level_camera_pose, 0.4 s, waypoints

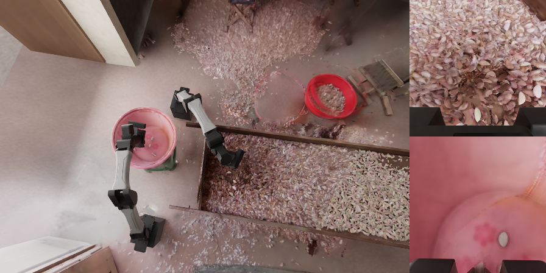R -379 1176 308, 12 87 47, 98 -2 -21, 12. L 155 1105 171, 67 66 -33, -46 2 -89, 31. Camera 1476, 0 96 28, 100 0 0
R405794327512587547598498479012 L539776293567566467454502411031

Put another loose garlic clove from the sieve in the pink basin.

R405794327512587547598498479031 L544778290567566466454501411031
